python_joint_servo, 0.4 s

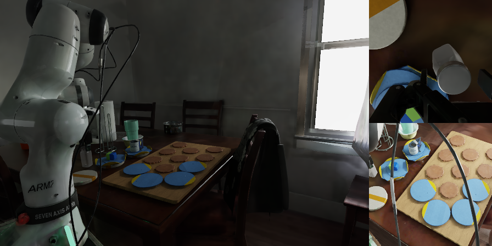R joints 24 22 38 -123 -22 140 76, 276 498 93, 0 0 -100, -1 100 0, 71. Camera -123 -622 437, 69 69 -21, 70 -71 -4
arm.servo_j([0.415, 0.393, 0.656, -2.144, -0.384, 2.440, 1.333])
arm.gripper.move(0.071)

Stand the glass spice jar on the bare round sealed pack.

arm.gripper.move(0.031)
